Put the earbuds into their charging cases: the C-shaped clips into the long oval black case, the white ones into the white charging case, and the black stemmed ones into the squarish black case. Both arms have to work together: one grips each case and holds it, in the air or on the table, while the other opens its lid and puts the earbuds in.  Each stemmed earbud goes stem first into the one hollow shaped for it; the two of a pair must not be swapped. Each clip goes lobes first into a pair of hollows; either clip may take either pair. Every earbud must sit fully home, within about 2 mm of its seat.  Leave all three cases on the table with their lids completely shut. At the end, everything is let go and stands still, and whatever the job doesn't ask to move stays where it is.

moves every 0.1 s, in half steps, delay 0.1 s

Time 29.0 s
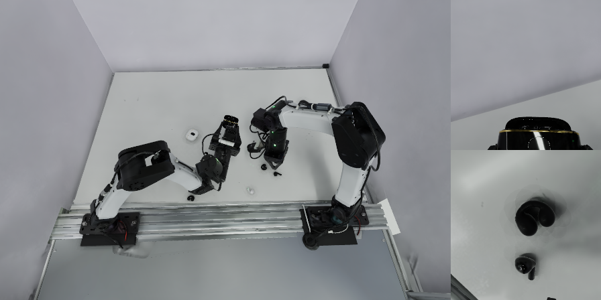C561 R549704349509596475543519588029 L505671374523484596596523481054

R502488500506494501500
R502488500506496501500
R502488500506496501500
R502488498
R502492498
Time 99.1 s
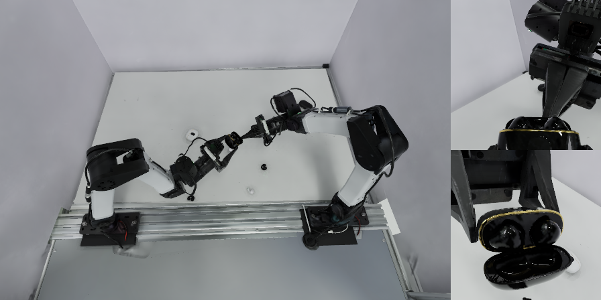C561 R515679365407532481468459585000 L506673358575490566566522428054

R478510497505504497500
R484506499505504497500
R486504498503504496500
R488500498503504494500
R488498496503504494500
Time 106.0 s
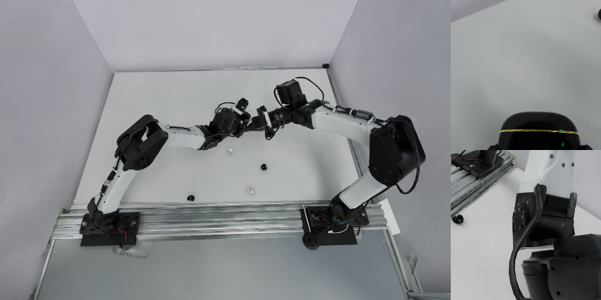C561 R515663362407534484470457585000 L519701405553545572578507438054

L497564518483496507490
L495562517483496507490
L492554515485496506490
L490546511487496504490
L493542505491498505490
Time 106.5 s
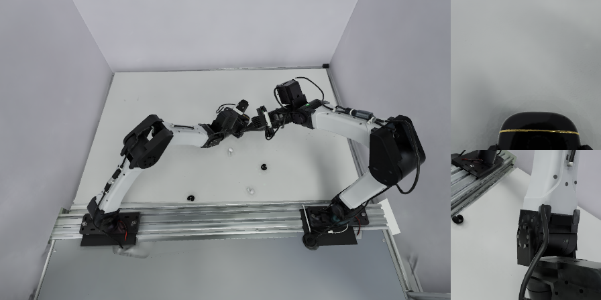C561 R515663362407534484470457585000 L519708407550551570579505439054

L495540505491498503490
L495540505493498503490
L495536505493498503490
L495532505493498503490
L495528505
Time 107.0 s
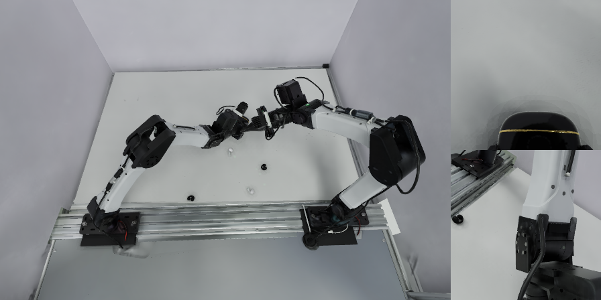C561 R515663362407534484470457585000 L519712407550553569579505439054

L495522505
L495522503
L495520503
L495520503
L495520503
L495520503
L495518503
L496512501
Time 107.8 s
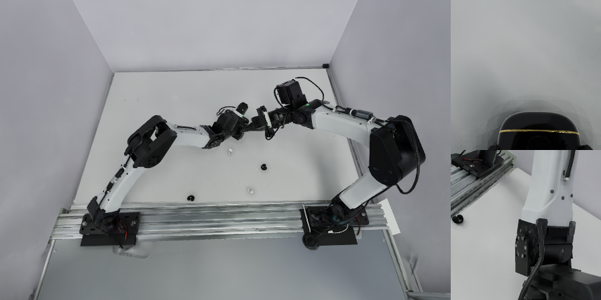C561 R515663362407534484470457585000 L519714408549553569580504440054

L496506499
L496506497
L496506497
L496506497
L496506497
L496506497
L496506497
L496506497
L498506498
L498506498
L498506498500500502520
L498506498500500502520
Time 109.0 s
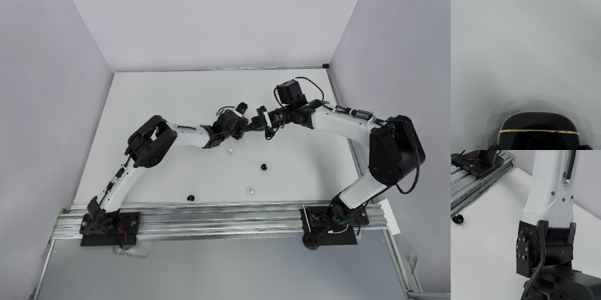C561 R515663362407534484470458585000 L519714408549554569580504440056

L498504498500500502517
hold
hold
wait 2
R502504500498502498514 L501494494
R506510503497502495506 L502492488502502498500
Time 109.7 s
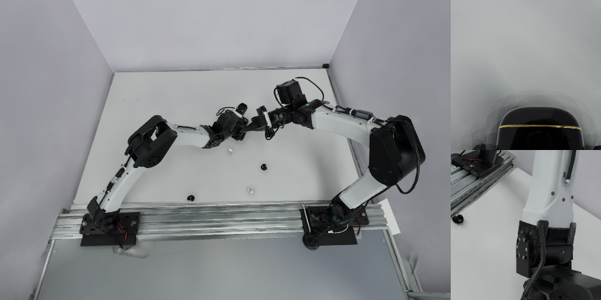C561 R515663362407534484470458585001 L519715408549555568580504440073

R512524502494508489506 L493482479
R518536503488512484500 L487474468
R530554503483520477506 L480466458
R538564504478524470505 L477456456
R548570504475528466508 L483454467
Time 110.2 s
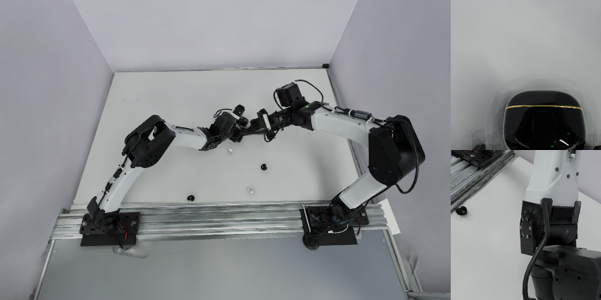C561 R517671362410541487471465589008 L515715405548555568580504440073

R552568502475530464506 L492452472
R557570497476532462510 L503452484505500495500
R562570492476532462506 L506452489505500495500
R566564490476532462509 L507452493507500493500
R569558489478532462506 L507452495507500493500
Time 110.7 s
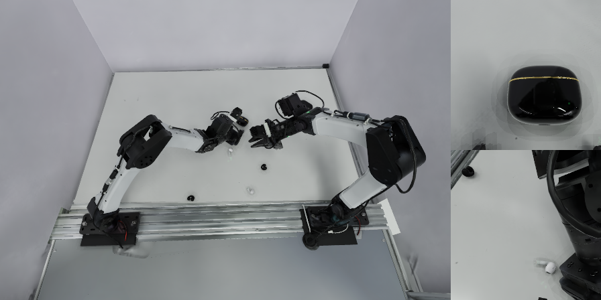C561 R527686361420560493480486597021 L513715402548557567580504440073

R571554485480530460510 L507452495507500493500
R572554481480528460506 L507450495507500493500
R555534485486522471500 L509452497507500493500
R551530486488520474506 L508462501505498495500
R547524485490518476506 L506480503
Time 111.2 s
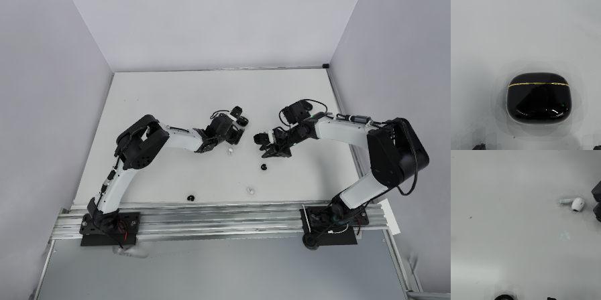C561 R537697358434575495492500600031 L514709401550554568579504439073

R547522485489518478500
R540514488493516483500 L499506504
R536510490492514485500 L500506502
R530506491496512487500 L500506502
R528504490496510489500 L502506502
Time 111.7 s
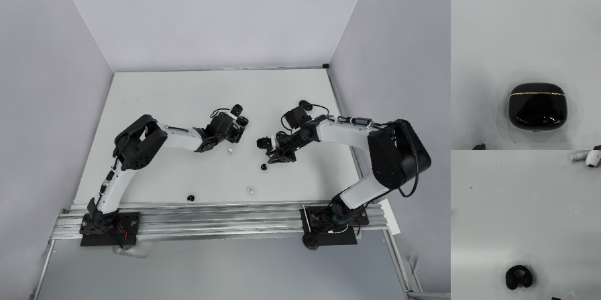C561 R543702356442582495499506600035 L514708401549554569580504440073

R526504490496510489500 L502506502
R524500492496508489500 L502506500
R519496495497508493500 L502506500
R519498495497506493505 L500506500
R519498493497508493505 L500508500
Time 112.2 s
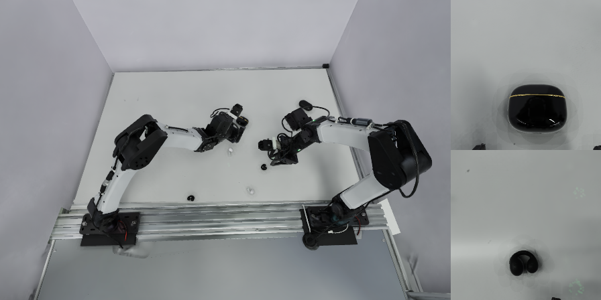C561 R546704355446584495503508600037 L514707401549553569580503440073

R517498493499506494500 L498510500
R515496494499506496500 L498510498
R511492498 L498510498
R508490499 L498510498
R508488499 L498510500
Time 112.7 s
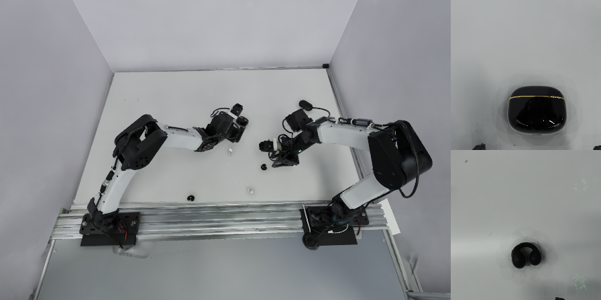C561 R547705354448585494504509600039 L514707401549553569580503440073

R508488499 L498508500
R506490499 L500508500
R504494499 L500504498
hold
hold
hold
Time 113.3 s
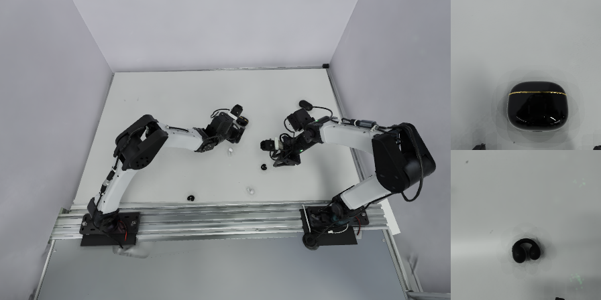C561 R548703354448586495506509599039 L514709401549554568580504440073

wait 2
R494506499
R490510498
R482524499
R471536501
R465544504504496501500
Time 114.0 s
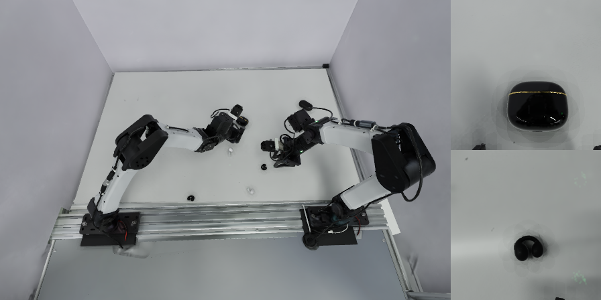C561 R548705353449586495508510599039 L514709401549554568580504440073

R465544504
R467536507506498503500
R472524510505498505500
R474522508506498503500
R475520506
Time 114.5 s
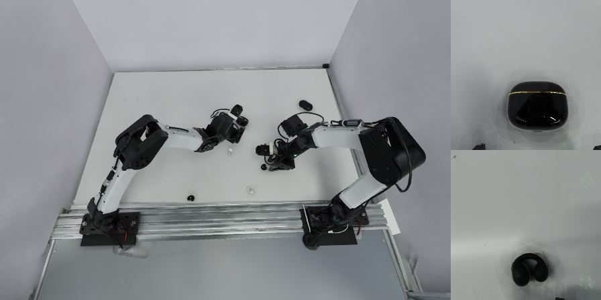C561 R545711353449586495507510599039 L514709401549554568580504440073

R475522502
R478522500
R480522501
R481520503
R483516503
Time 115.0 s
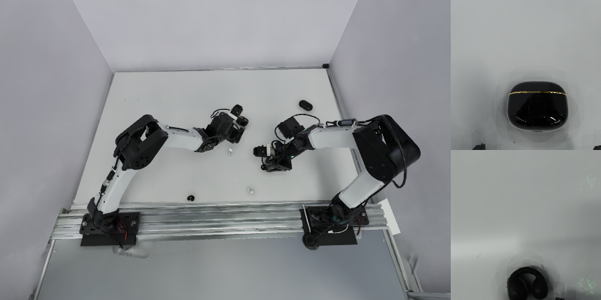C561 R543714353449586495507509599039 L514709401549554568580504440073

R486512502
R488508500
R488508500
R488508498
R488508498
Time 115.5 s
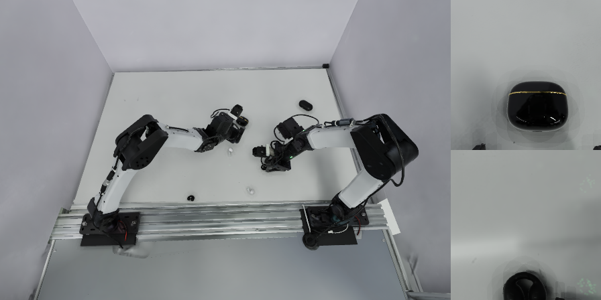C561 R542714354449586496507509599039 L514709401549554568580504440073

R490506498
R494506501
hold
hold
hold
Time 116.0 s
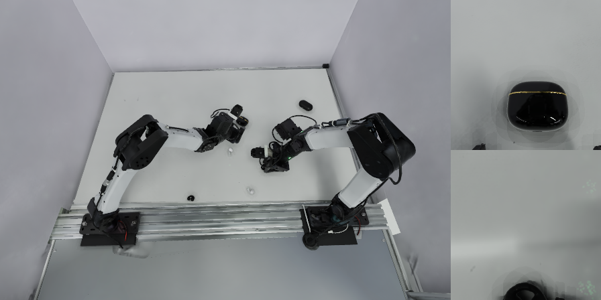C561 R541715354449586496506508600039 L514709401549554568580504440073

hold
hold
R500500498500500500481
R500500498500500500481
R500500498500500500487
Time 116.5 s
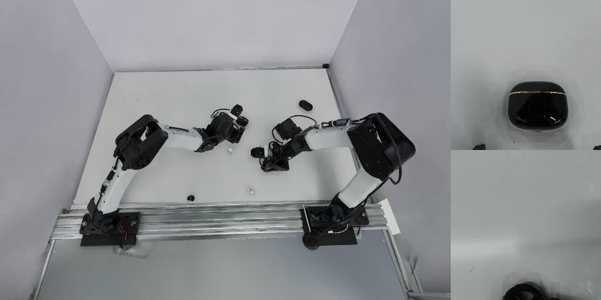C561 R541715354449586496505508600026 L514709401549554568580504440073

R502500498500500500495
R502500498500500500495
R502500498500500500495
R502494500500500500505 L491496509
R500488500 L479494515500496500500
R495474505498502500500 L459488526500492500500
R491462509498504498500 L442480535500488500500
R472454522499510496500 L418472546500484500500
R456446535501516494500 L407460550502482498500
R448446544503518494500 L414454545503484496500
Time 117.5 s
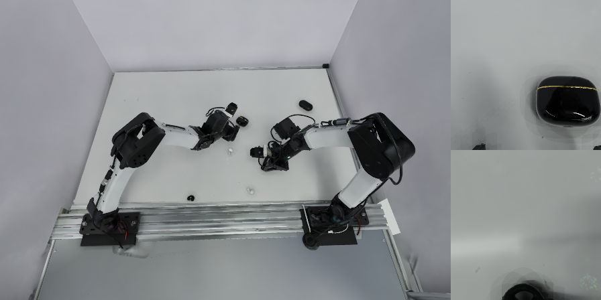C561 R538713354451587495508510599026 L504708406544555571584504445073

R440458547501526492500 L417458537503484496500
R436476546498532488500 L417462535502484498500
R428488547496536485500 L414468531502484498500
R421490548498538488500 L413470535502484498500
R417488550501542492500 L415472537502484498500
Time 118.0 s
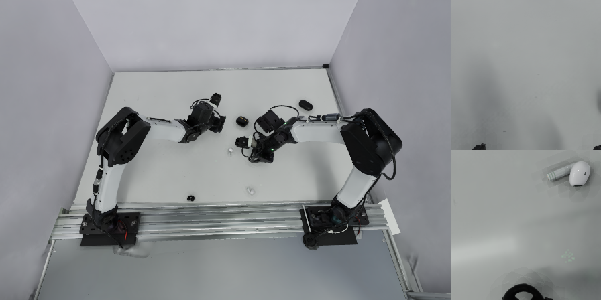C561 R525709361456590503522508597026 L489703413536555575589504454073

R415486547501542494500 L419474540502484498500
R439486539503534496500 L441480529502488498500
R435484536504534499500 L444486532502488498500
R432484532504536499500 L446492536502488498500
R412484532506540501500 L436496546500486498500
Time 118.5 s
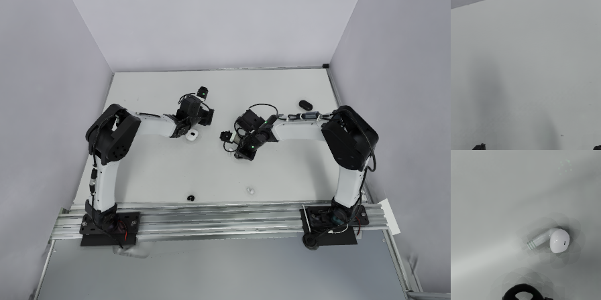C561 R512709366460591511540507592026 L478701419530554578593504462073

R427484527506530503500 L445496540500488498500
R431486523506534503500 L448502546502488498500
R429484523505536505500 L453508551502488498500
R409482526509540508500 L449514563502486498500
R426482521507530507500 L459518554500488500500
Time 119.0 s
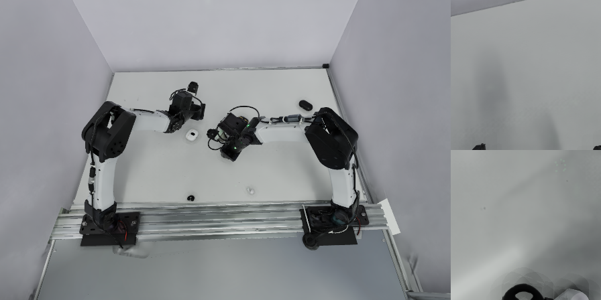C561 R497709367462590519554506584026 L468700427523553582596503471073

R429488511507532507500 L451528555498488500500
R433488512507534509500 L449532553498488500500
R425488514508536511500 L446534556498486500500
R439486515509528509500 L454532545498488502500
R449490512509524509500 L457530538498490502500
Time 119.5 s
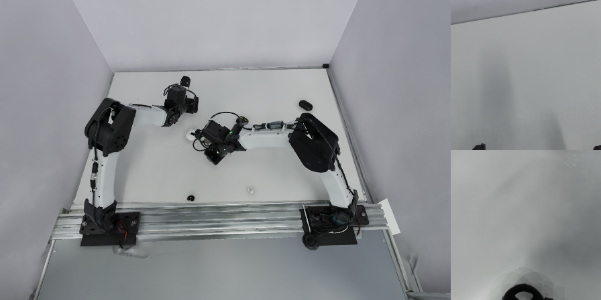C561 R484712364463589525566506575026 L458704437516553583598503479073

R459490518509522509500 L467524531498492500500
R458490520508520511500 L467522529498492500500
R456490519508518511500 L465524529498492500500
R459486518508514511500 L470524524498494502500
R463484518510510512500 L477524519
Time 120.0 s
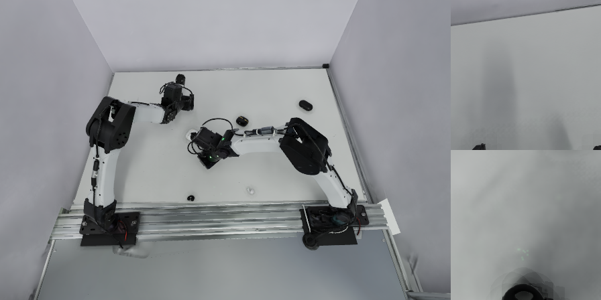C561 R480715363464589528572507569026 L454705441512553584599503483073

R468484521510508512500 L481522517
R472488522511508510500 L481520517498496500500
R474494520509506508500 L481518517
R478496521509506508500 L484518514
R481500519507504505500 L488518510
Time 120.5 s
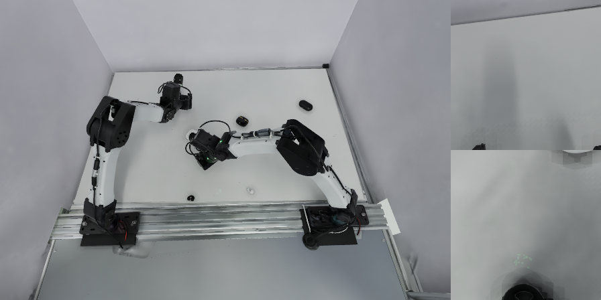C561 R478715364462588531574508567026 L452706443511553584599503485073

R483500518507504505500 L491518509
R488498514506504503500 L492518509
R490500515506504503500 L492516509
R490498513506504501500 L493516507
R490500513506504501500 L493508505
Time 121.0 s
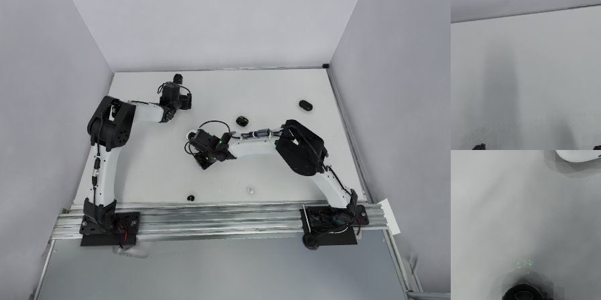C561 R477715364461587532574509567026 L451708443510554584599503485073

R492498511 L497500504
R494500509 L502496502
R499500506 L504496501
R501500504
hold
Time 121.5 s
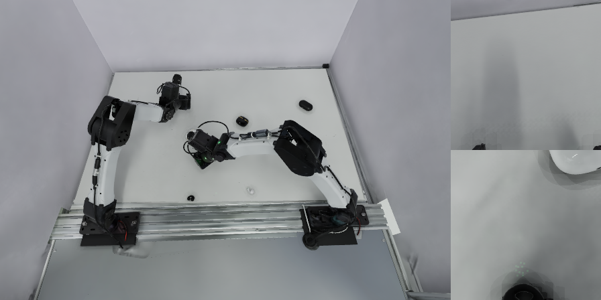C561 R476715365461586534575508566026 L450708444510554584599503486073

hold
hold
R502500502500500500514
R502500502500500500511
R502498500500500500508
hold
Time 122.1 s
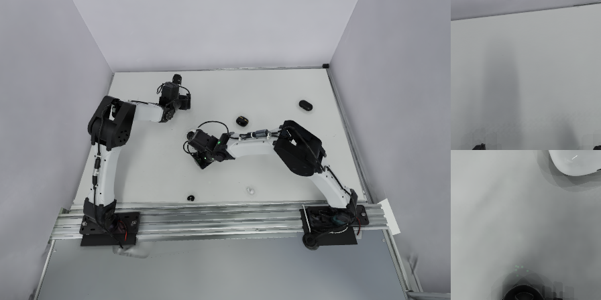C561 R476715365461586534575508566037 L450708444510554584599503486073

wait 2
R503494496
R505490495
R512478490
R518464487
R537452496500506498500
R554440505502512498500
R569434527504520501505
R572432544508526503505
R562438553509526506500
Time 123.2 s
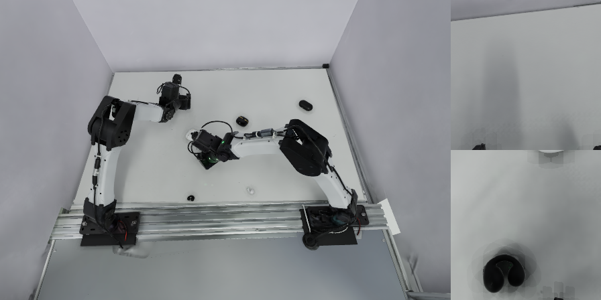C561 R483712365466587536578505562041 L450708444510554584599503486073

R567448563511530506505
R571456562512532504505
R575460565512534504500
R578454571515536506505
R580448572517536509505
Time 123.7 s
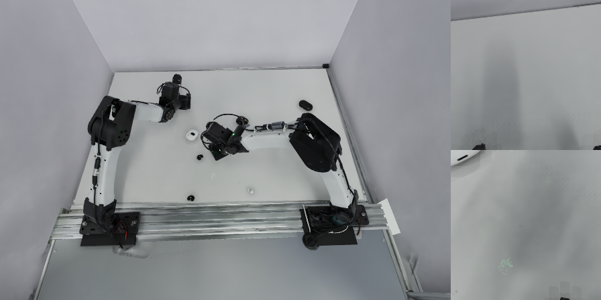C561 R497711376476586545588500547047 L450708444510554584599503486073

R580446570517536509500
R578444567519536509505
R579446565519538509505
R583450562519538509500
R586452558519538509505
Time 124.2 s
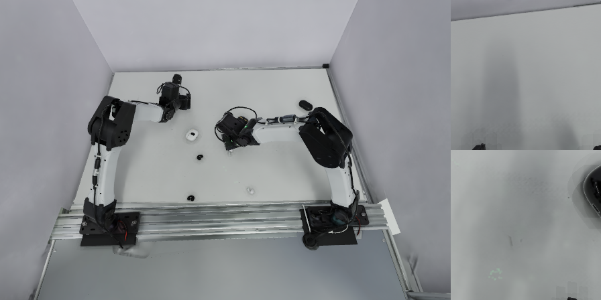C561 R513709386488584553596496528054 L450708444510554584599503486073

R588450557521538507505
R589450553521536507500
R589450553523538508505
R591454553523538506505
R585456552523538506500
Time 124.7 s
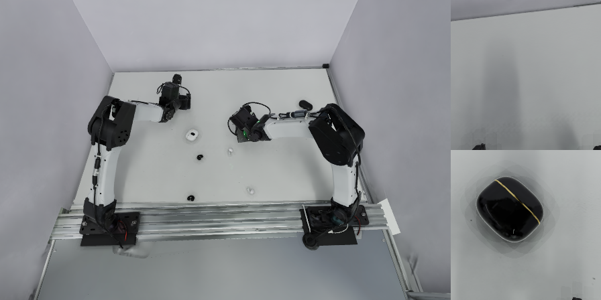C561 R529708394501580560600493507063 L450708444510554584599503486073

R584460556523538506505
R584462558523540506505
R576462555521536505500
R580466555524538504505
R582474556522538502505
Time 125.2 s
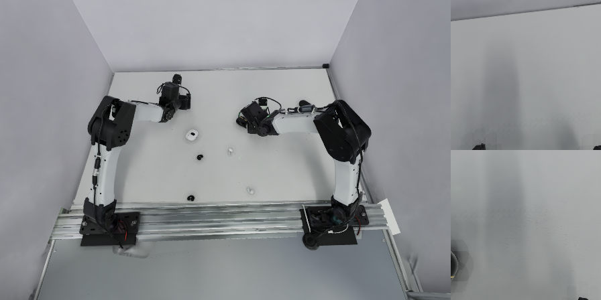C561 R543706402515575565599493486069 L450708444510554584599503486073

R575480551522536500500
R583488552520538499505
R585496550519540497505
R580498547517536497500
R583492548521538497505
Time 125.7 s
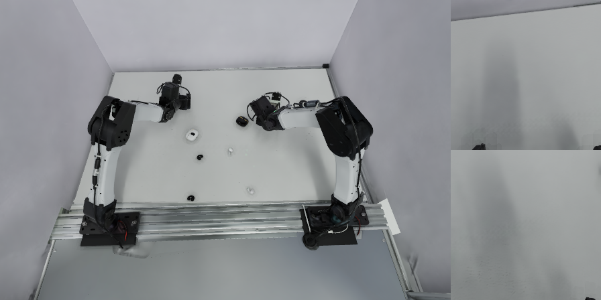C561 R558707410530569566593493465076 L450708444510554584599503486073

R583484550523538498505
R575478551525536498500
R580480547525536498505
R578480543525536496505
R573480538523532496500
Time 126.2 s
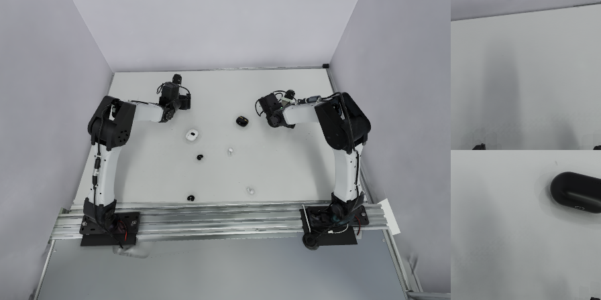C561 R572709416545563563585493447085 L450708444510554584599503486073

R558478532521526497500
R548478528519522497500
R541476525516520499500
R539478524516520499500
R537480522514518498500
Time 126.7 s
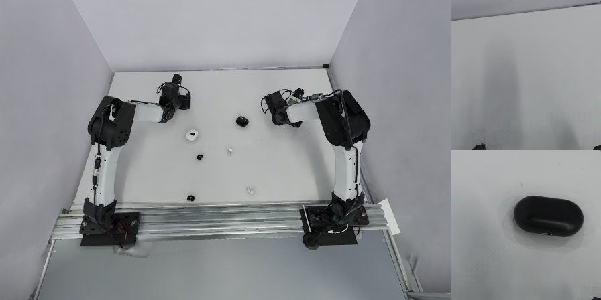C561 R580709419553559561578495437085 L450708444510554584599503486073

R536480518515516496500
R530480517512514498500
R528480517512512498500
R530482517512514498500
R530482515512512498500
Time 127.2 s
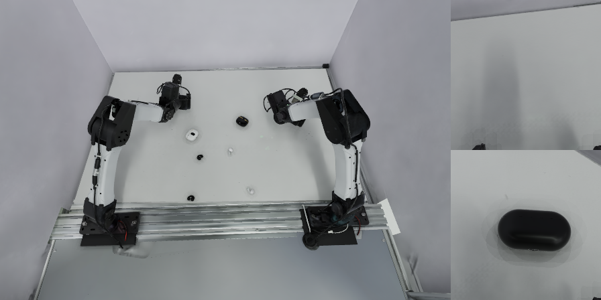C561 R584709420557557559574496433085 L450708444510554584599503486073

R524482514511512498500
R518480513511508498500
R514480512509508497500
R512482512509506497500
R512482512508506499500
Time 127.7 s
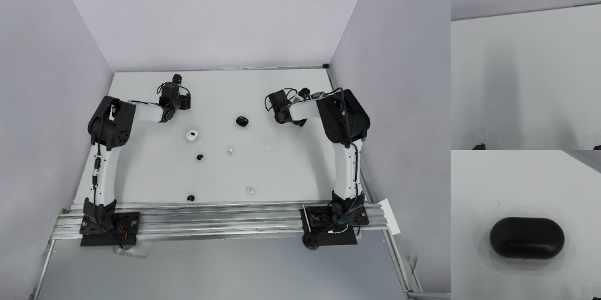C561 R585709420558556559573497431085 L450708444510554584599503486073

R513482510508506499500
R511482510506506499500
R507486507506504499500
R501490504
hold
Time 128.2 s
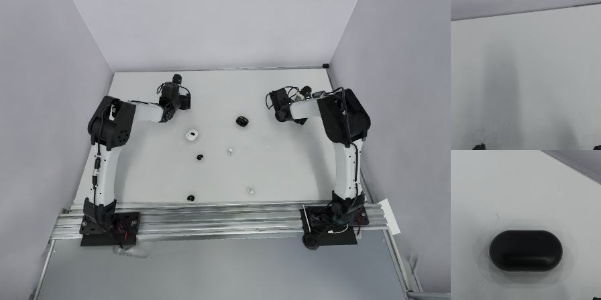C561 R587707422560553559571498429085 L450708444510554584599503486073

hold
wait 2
R504504503
R507508505
R516516515
R524524524
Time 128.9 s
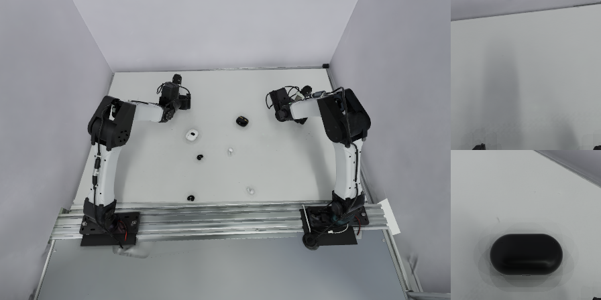C561 R588706423561553560570500429085 L450708444510554584599503486073

R528532529
R524534530496496499500
R516526529496494501500
R504518527498492502500
R498516524497490504500
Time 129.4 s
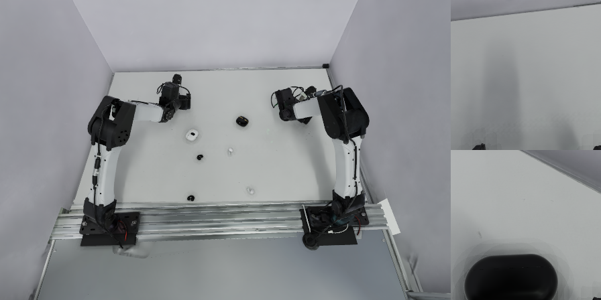C561 R594711426564551557567499426085 L450708444510554584599503486073

R497516522497490504500
R498520522495490503500
R501520520495492503500
R499520520495492503500
R497520518495492503500
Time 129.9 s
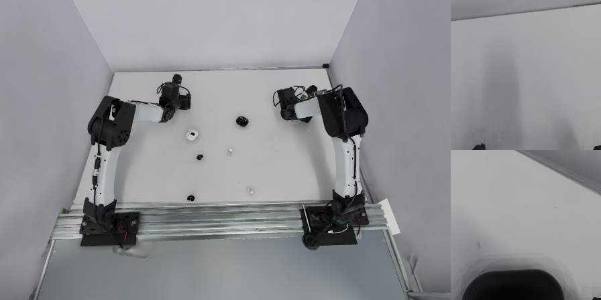C561 R596712428564551558568499426085 L450708444510554584599503486073

R494516515495490505500
R490514513495490505500
R490512511495490505500
R489512508495492503500
R489512508495492503500
